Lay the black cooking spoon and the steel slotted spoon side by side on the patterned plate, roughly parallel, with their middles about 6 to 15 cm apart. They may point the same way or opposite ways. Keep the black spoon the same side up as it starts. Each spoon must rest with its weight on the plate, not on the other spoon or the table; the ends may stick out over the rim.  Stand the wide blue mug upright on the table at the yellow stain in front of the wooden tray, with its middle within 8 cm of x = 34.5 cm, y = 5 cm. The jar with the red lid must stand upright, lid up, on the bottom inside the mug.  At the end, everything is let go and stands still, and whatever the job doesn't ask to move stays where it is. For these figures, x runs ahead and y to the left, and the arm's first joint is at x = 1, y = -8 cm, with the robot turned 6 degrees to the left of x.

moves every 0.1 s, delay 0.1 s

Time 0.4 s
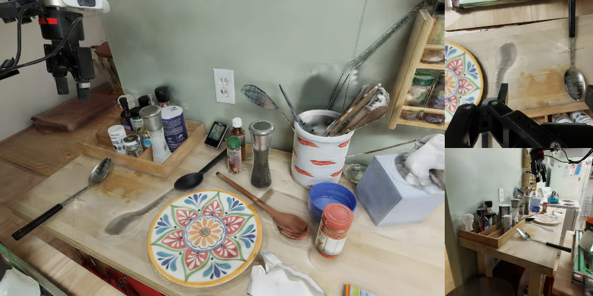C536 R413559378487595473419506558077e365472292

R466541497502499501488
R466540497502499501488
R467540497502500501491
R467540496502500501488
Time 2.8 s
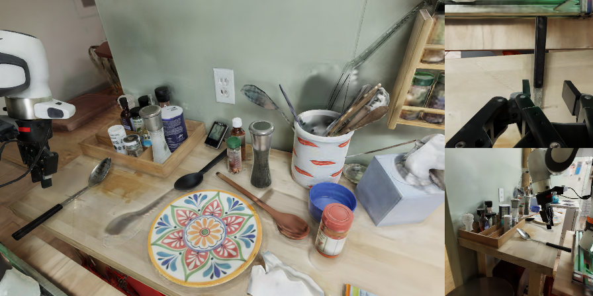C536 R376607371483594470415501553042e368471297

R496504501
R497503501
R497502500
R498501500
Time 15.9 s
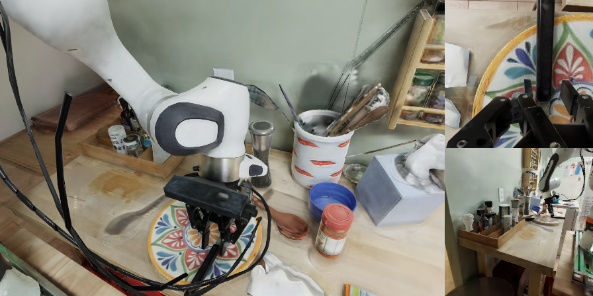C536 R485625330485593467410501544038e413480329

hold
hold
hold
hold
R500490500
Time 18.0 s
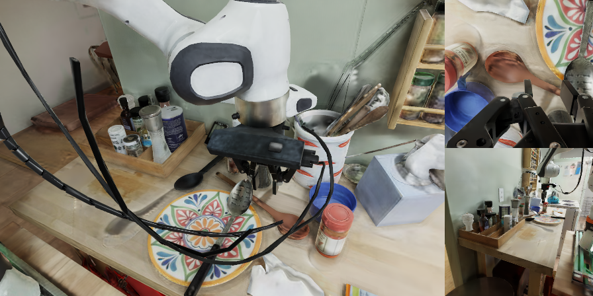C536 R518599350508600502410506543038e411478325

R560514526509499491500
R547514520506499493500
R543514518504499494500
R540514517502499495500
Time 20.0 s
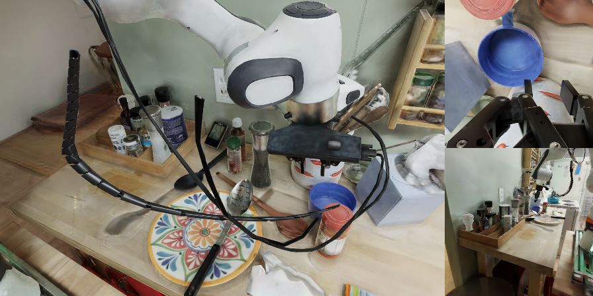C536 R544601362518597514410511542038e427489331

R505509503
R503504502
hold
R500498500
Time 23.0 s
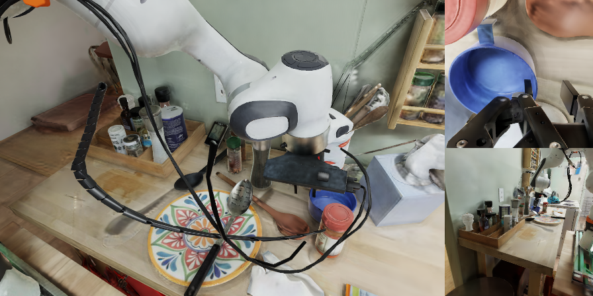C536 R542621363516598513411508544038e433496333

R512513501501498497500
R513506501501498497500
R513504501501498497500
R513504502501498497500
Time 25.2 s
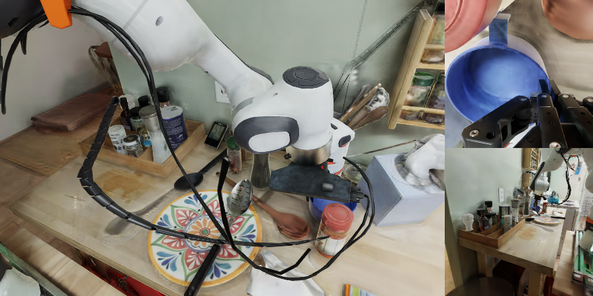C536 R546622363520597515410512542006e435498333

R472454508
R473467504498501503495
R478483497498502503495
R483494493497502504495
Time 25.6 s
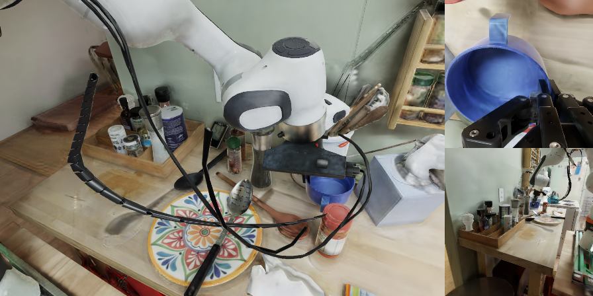C536 R542611367521596517410513541006e430492333

R487498493497502503495
R489498494497502503495
R491496497498502502495
R493495499
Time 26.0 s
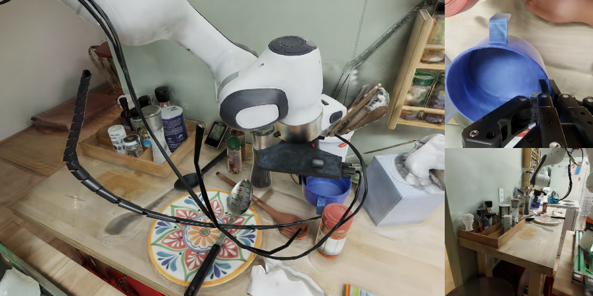C536 R540612366519597514410511542006e428491333

R496495500
R498497500
hold
R501501499
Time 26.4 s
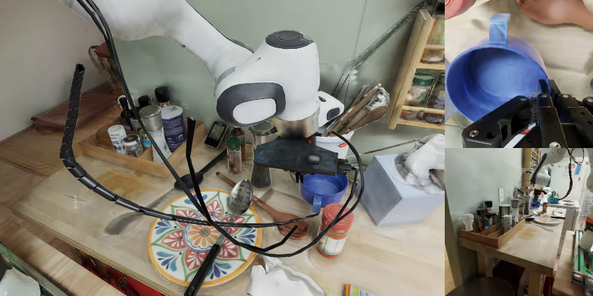C536 R539610366519597514410511543006e427490332

R502502500
R502502500
R502502501
R502502501
R502502501
R502502501
R502502501
R502502501
R502502501
R502502501
R502501501
R503501501
R503500501
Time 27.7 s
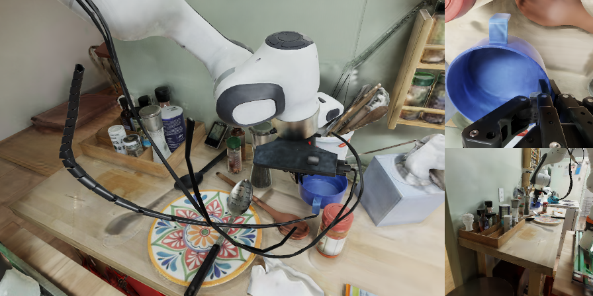C536 R538611365518597514410511543006e427490332

R503500501
R503499501
R489494500
R475488498500501500495
R462483496
R449479496500504500495
R442476495500505500495
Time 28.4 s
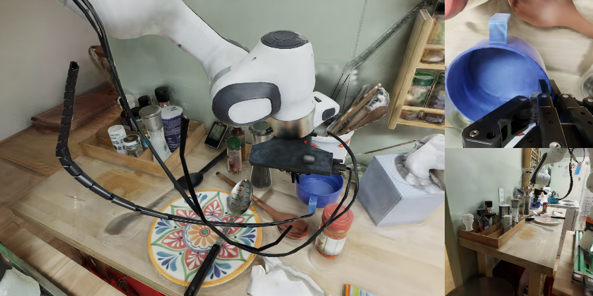C536 R534610366518598514410510543006e423487332

R438476495500506499495
R436479495500506499495
R435481495500507499495
R436483496500507499495
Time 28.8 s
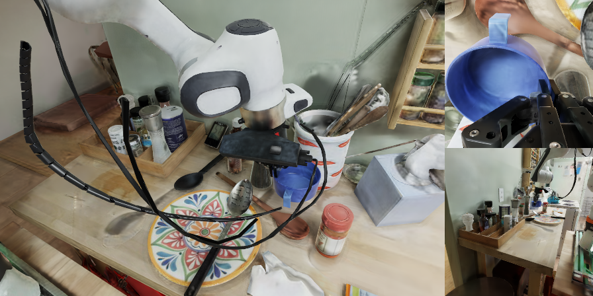C536 R520605367518598512412510547006e413480329

R437485498500507499495
R437486499501506499495
R438488500501506499495
R439489502501506499495
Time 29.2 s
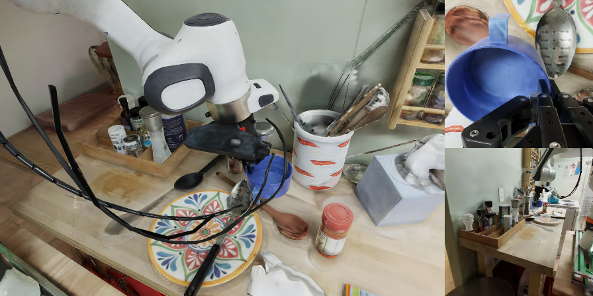C536 R505603369518598511415510551006e403475325

R439490503501507499495
R440491505502507499495
R440493507502506499495
R441494508502506499495
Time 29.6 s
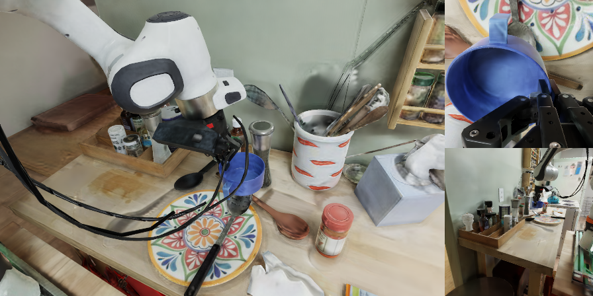C536 R490602372518598509417510555006e394472321

R442495508502506498495
R443496509502506498495
R443496509502506498495
R444497509502506499495
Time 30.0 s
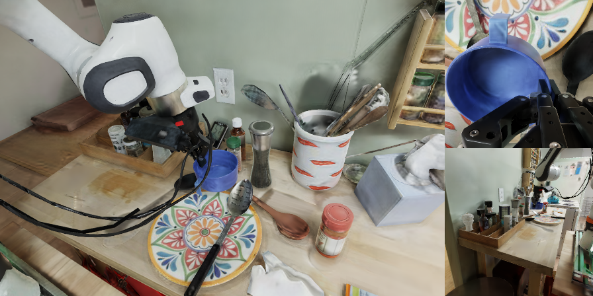C536 R475602377519598508420511559006e387470317

R445497509502507499495
R446497509502507499495
R447498509501507498495
R447498509501506498495
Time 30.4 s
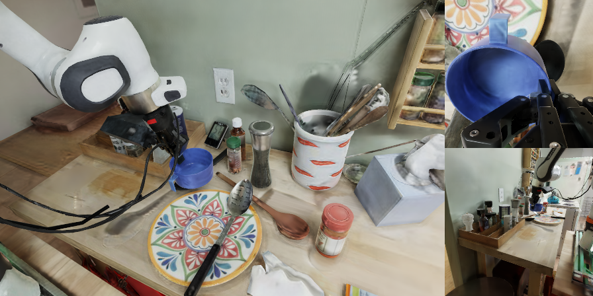C536 R461603382519598508423510563006e380469315

R448499509501506498495
R449499508502506498495
R449499507502507498495
R450499507501507498495
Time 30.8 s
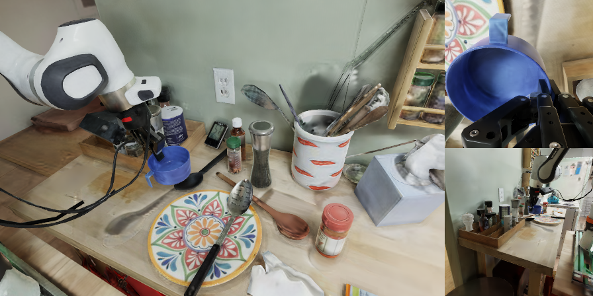C536 R447604388520598507426510566006e374469314

R450499507501507498495
R451500507501506498495
R451501506501506499495
R452502506500507499495
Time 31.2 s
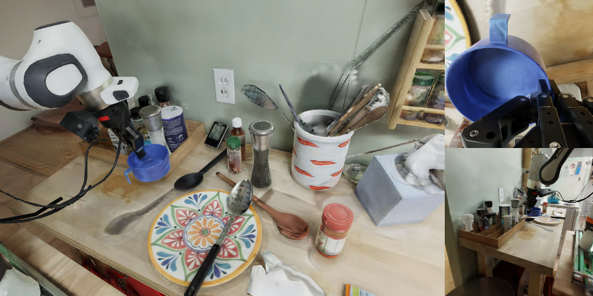C536 R432605393521598507429510569006e369470313

R452503506500507499495
R452504506500508499495
R453504505500508500495
R454506505499507500495
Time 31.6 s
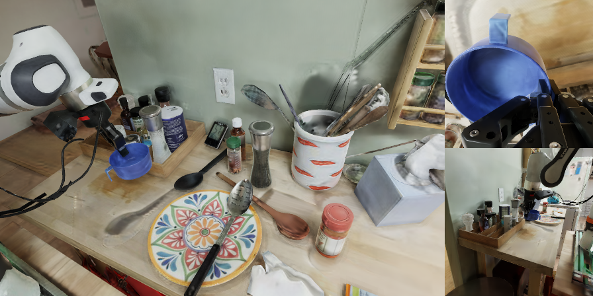C536 R418607399522597507432510572006e366470313

R455508506499507500495
R456510507499506500495
R457515509498505500495
R459519512498504500495
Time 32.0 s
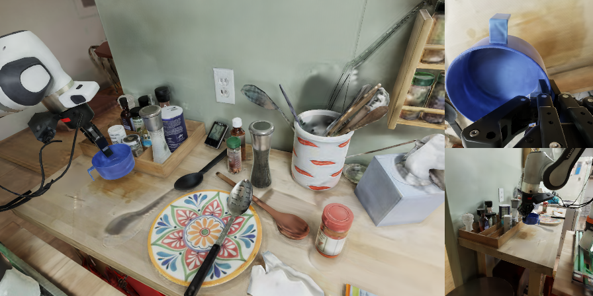C536 R405609402523597507434510575006e364470315

R464520513498503501495
R475517511498503501495
R488520507499503501495
R497521504499503501495
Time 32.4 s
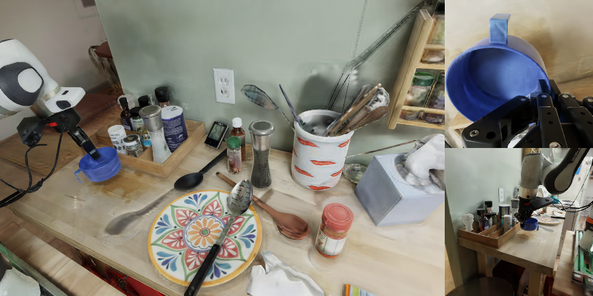C536 R395614406524597505435512575006e366471320

R501523501500503501495
R500522501500503502495
R499519501500502502495
R498515501501502502495
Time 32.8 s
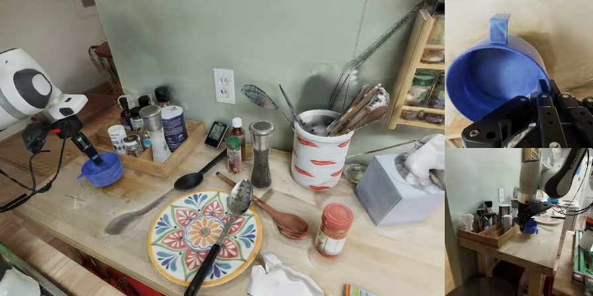C536 R396620406524597504436513575006e371471326

R498512502
R499511501
R499511501
R499510500
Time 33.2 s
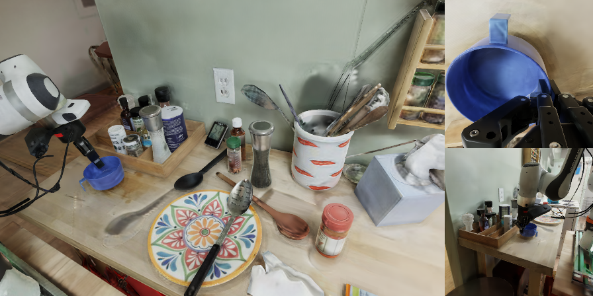C536 R396623406524597505435512575006e377472330

R499508500
R499505500
R500502500
hold
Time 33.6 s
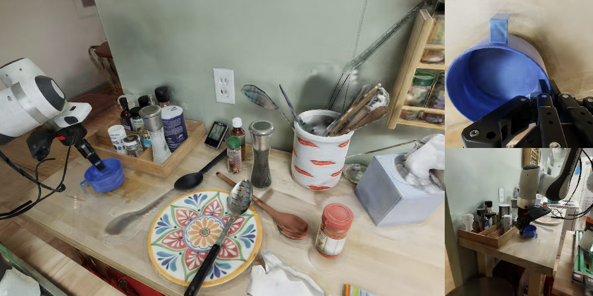C536 R395625406523597505436511576006e381472332

hold
R501500498
R501501498
R501501498
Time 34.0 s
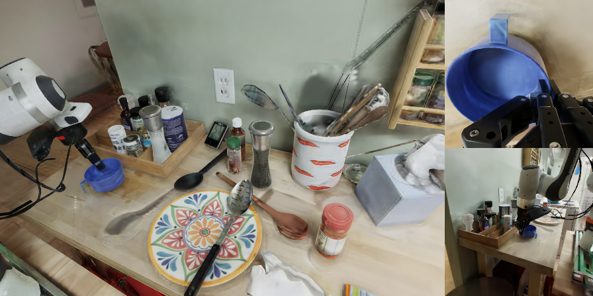C536 R395625406523597505436511576006e381472332

R501501498
hold
hold
hold
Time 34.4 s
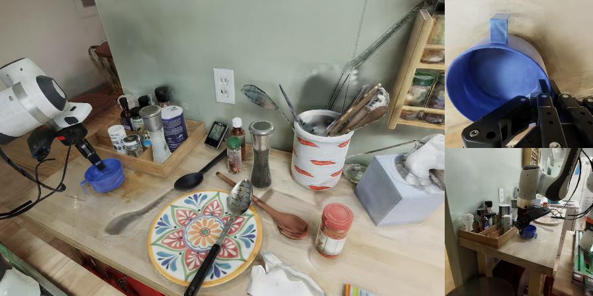C536 R395625406523597505437511577006e381472332

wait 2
R500500499499500500523
R500500499499500500523
R500500499499500500522
R500500499499500500518
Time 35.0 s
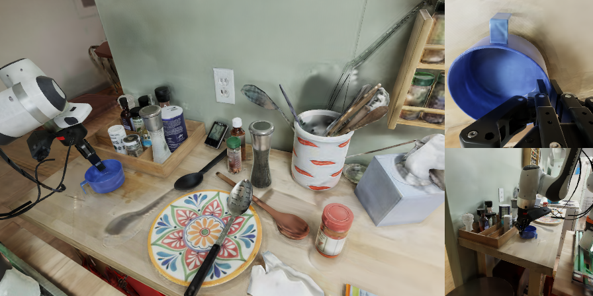C536 R395625406523597505437511577019e382472332

R500500499499500500509
hold
hold
hold
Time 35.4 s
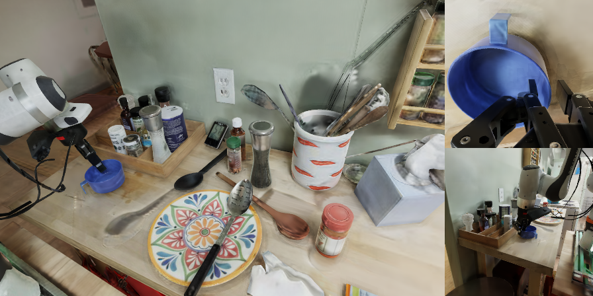C536 R395625406523597505437511577028e382472332

hold
hold
hold
hold
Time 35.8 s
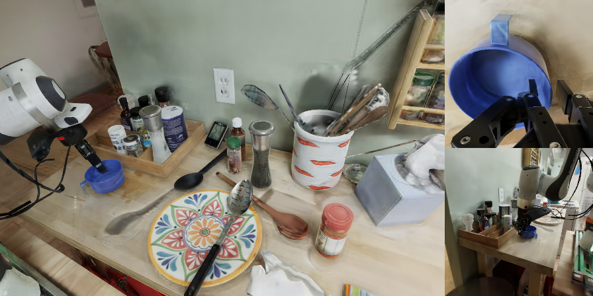C536 R395625406523597504437511577028e381472332

R500489501
R500479501
R502462501
R504447500502499496500
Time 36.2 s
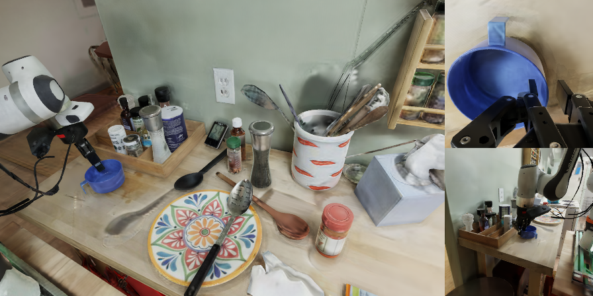C536 R394623406517598502437510577028e376472328

R524436494503498494500
R541430488504498493500
R552440483503498495500
R553453479502499496500
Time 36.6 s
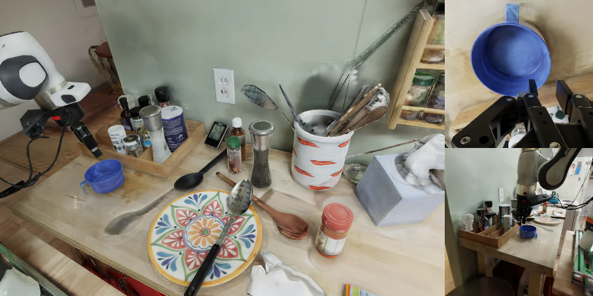C536 R401606405520598503436511576028e364471316

R549466478501498498500
R545475478500497500500
R544479478499495502500
R543480479498495503500
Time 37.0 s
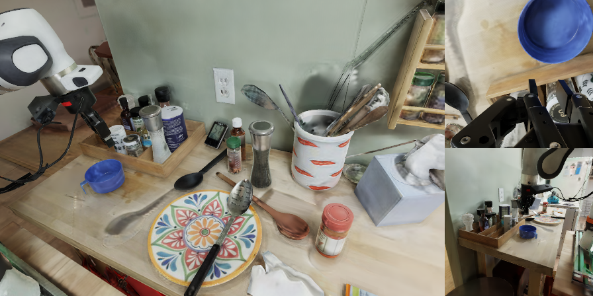C536 R416598400520598503434511575028e360471307

R544482480498494503500
R544482482498494503500
R545482483498494503500
R549484485498494503500
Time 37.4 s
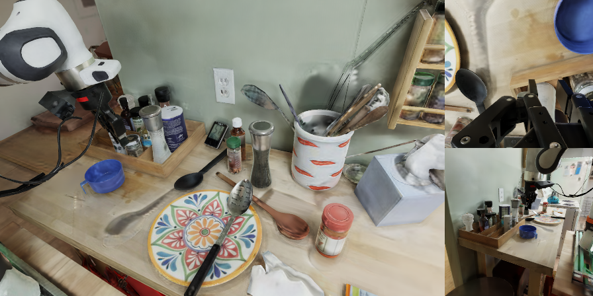C536 R427594394516599502429510570028e362471305

R551486486498494503500
R553489487497494503500
R554496491496493504505
R556501495496493504505
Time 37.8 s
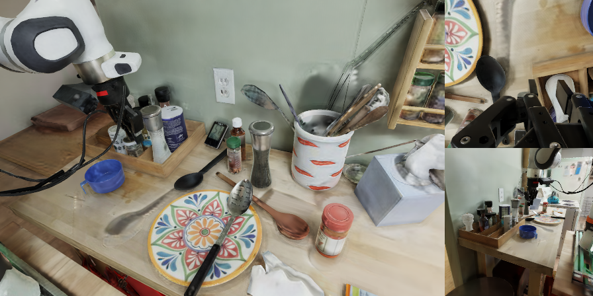C536 R440590390512599503425507565029e367470306

R558506498496493504500
R558513503496494503500
R557518507495495503500
R556522510495496502500
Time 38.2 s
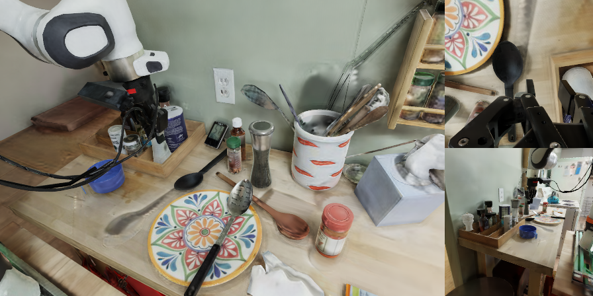C536 R453592390507600502420505560033e376469313

R554527514496497501500
R551529516497499500500
R547529517
R541525516
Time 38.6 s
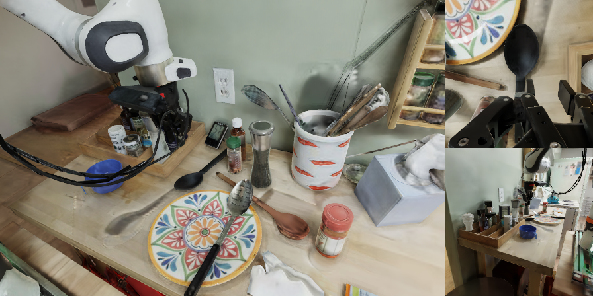C536 R464598393504600500419504558033e388471322

R536522514499500497500
R531519512499499497500
R528516510500499496500
R526513508500500496500
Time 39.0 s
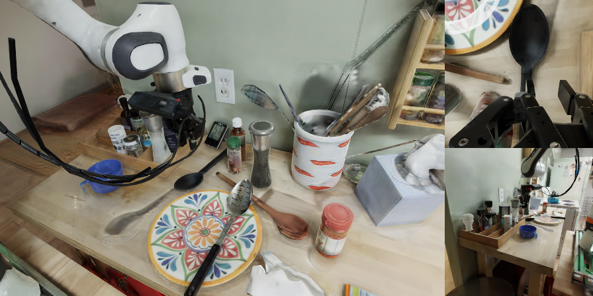C536 R469604398503600499419503558033e395473328

R524511505500500496500
R522510504500500496500
R522510504500500496500
R521510503500500496500
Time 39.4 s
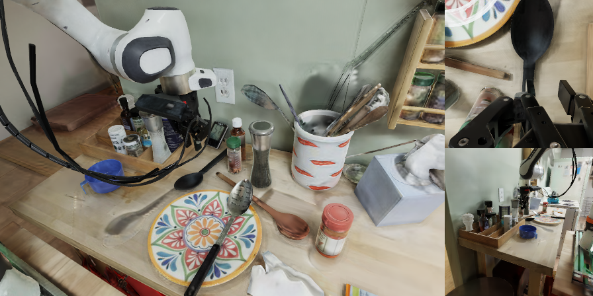C536 R472606400503600499419503558033e398475331

R520509503500500496500
R519508501500500496500
R517506500500500496500
R516504499500500497500
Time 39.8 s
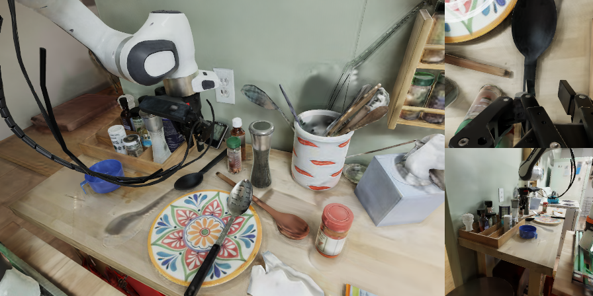C536 R473608401503600499419503558033e400476332

R516503498500500496500
R515502498500500496500
R513503498499501497500
R508503499
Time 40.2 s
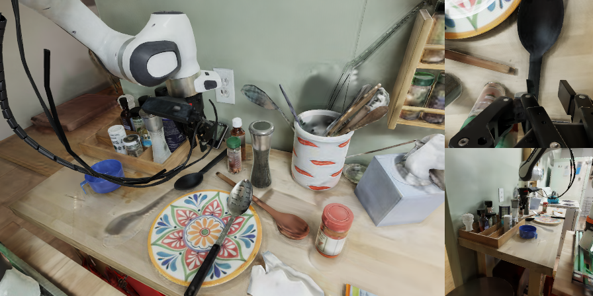C536 R476608400506600499418505557033e401476333

R504502500
hold
hold
R498499500
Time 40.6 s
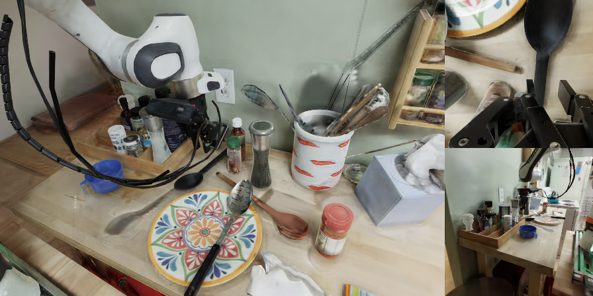C536 R477609400507600498419506558033e402477334

R498499500
R498499500
R498499500
R498499500
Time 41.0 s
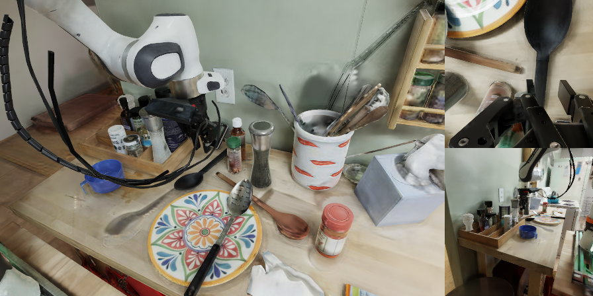C536 R477609400507600498419506558033e402477334

R498499500
R498499500
R498499500
R498499500
R498499500
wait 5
R499514499
R498529499500500502500
R498542499
R500553501500501502500
R501558502
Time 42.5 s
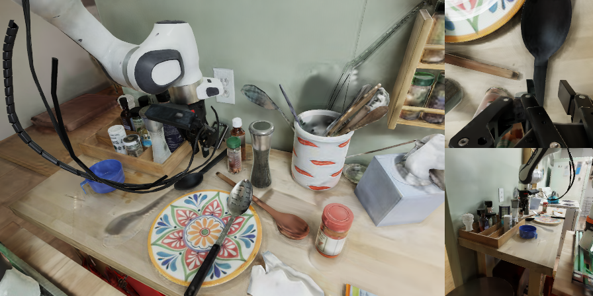C536 R476616400505600498419505558033e405479336

R503551503
R504541503
R505526503
R506514504
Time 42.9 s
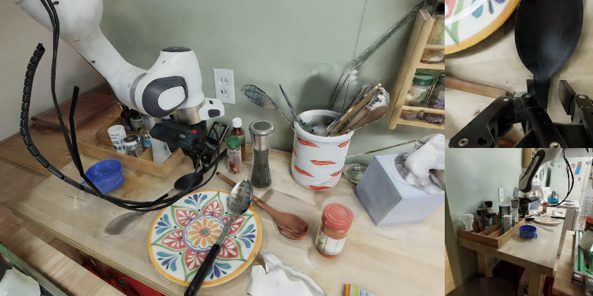C536 R475628399504600498419504559033e410483341

R507507504
R507505504
R507505503
R506506502
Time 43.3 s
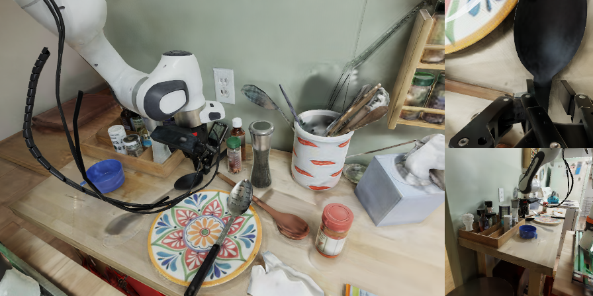C536 R475628400504600498419504559033e411484342

R504506501500500500467
R503504500500500500467
R501502500500500500470
R500500500500500500479
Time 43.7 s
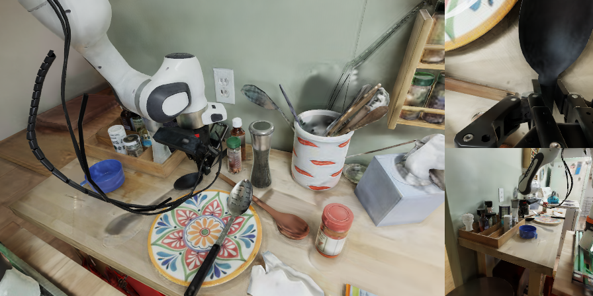C536 R476630400504600498420505559020e412484342

R499500500500500500480
R499500500500500500480
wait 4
R499490500
R499480500
R499462499
R499446498
R496451496
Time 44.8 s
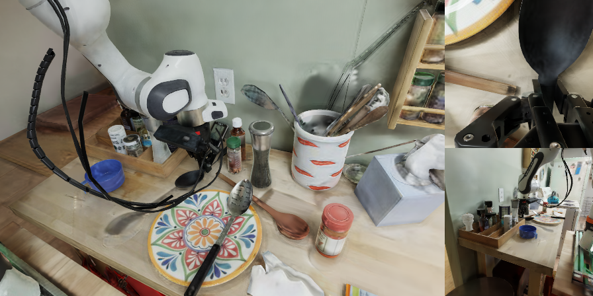C536 R478626402506600499420505559020e411483341

R494462494
R492477493
R490488492499500503490
R490493492499500503490
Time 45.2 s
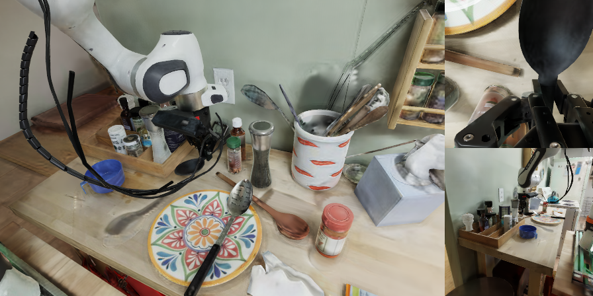C536 R479618402507600499420506559020e407480338

R491494494
R494493496
R496494498
R498496499
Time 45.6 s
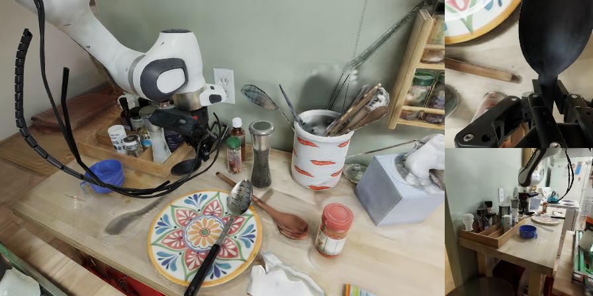C536 R476616400504600498420505560020e406479337

hold
hold
R502502500
R502502500
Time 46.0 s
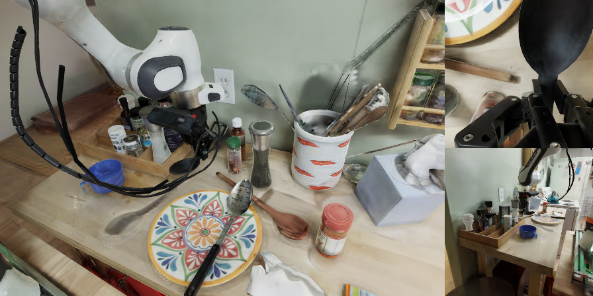C536 R476615400504600498420504559020e405479336

R502502501
R501502502
R501502502
R501502502
R501502501
R501502501
R501502501
R501502501
R501502501
R502502501
R502501502
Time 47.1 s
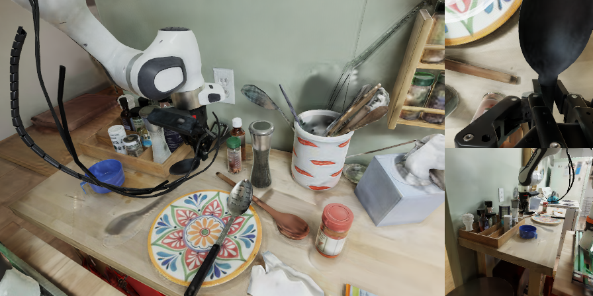C536 R476616400504600498419504559020e405479336

R502500502
R502500502
R502499502
R492482489500498500490
R481464475500495500490
R476459462500491500490
R471457450500488500490
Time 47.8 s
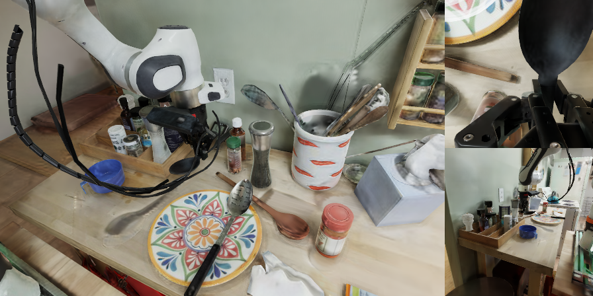C536 R475612398504600499418504556020e402477333

R470462444500486500490
R473473440499489500490
R476484438499492501490
R479491438499495501490
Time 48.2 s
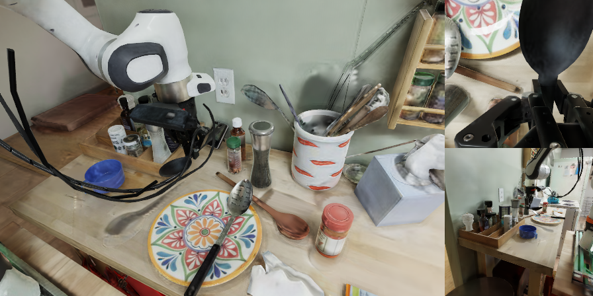C536 R471604385505600500412505547020e392472324

R482497439499497501490
R485500441
R487501443
R489504445
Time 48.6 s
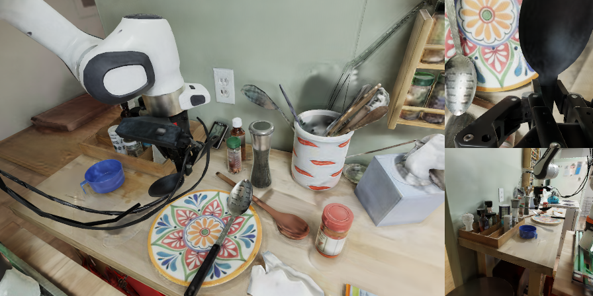C536 R468605368503600498411504546020e386470317

R491507447
R492510448
R494517452
R496521457501498498490
